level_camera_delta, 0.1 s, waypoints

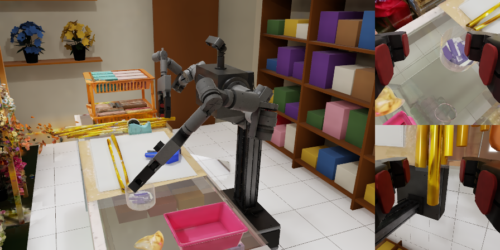R -162 771 2273, 2 91 -42, -37 39 84, 103. L -185 665 1200, -61 76 22, 34 0 94, 106. Base. Head 0 50. Camera 832, 0 34 94, 100 0 0

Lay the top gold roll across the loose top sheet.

R500500500500500500503 L500500500500499499500 B500500500 E500499
